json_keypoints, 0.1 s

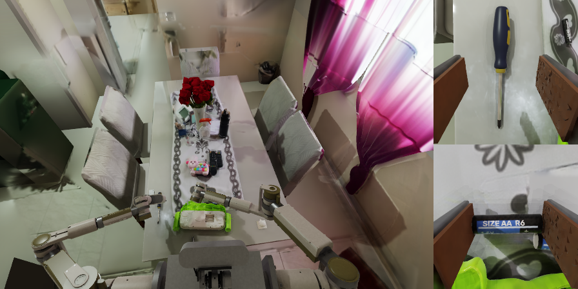R 555 49 26, 26 -4 -96, -14 -99 0, 50. L 489 336 129, 41 4 -91, 10 -100 0, 52. Camera -73 -2 1302, 64 -2 -77, -4 -100 0
{"right": {"points": [523.8, 54.0, 142.1, 559.8, 83.6, 26.2, 550.3, 14.7, 26.5]}, "left": {"points": [439.2, 331.6, 238.7, 492.0, 300.2, 129.4, 485.1, 372.3, 129.4]}}

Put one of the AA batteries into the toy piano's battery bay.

{"right": {"points": [524.2, 54.1, 171.1, 559.5, 78.2, 55.2, 551.5, 20.4, 55.5]}, "left": {"points": [438.1, 332.0, 235.9, 490.7, 301.4, 126.4, 483.8, 373.2, 126.7]}}
